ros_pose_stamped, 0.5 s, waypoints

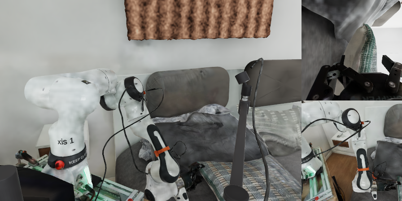R 512 -361 97, 89 -45 -10, 8 -7 99, 88. Camera -457 -546 830, 84 43 -33, 45 -89 0
pose: {position: {x: 0.5122, y: -0.3607, z: 0.0968}, orientation: {x: 0.637, y: 0.381, z: 0.359, w: 0.566}}
gripper: {position: 0.0884}

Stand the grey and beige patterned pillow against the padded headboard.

pose: {position: {x: 0.5523, y: -0.3816, z: 0.0928}, orientation: {x: 0.638, y: 0.379, z: 0.358, w: 0.567}}
gripper: {position: 0.0883}
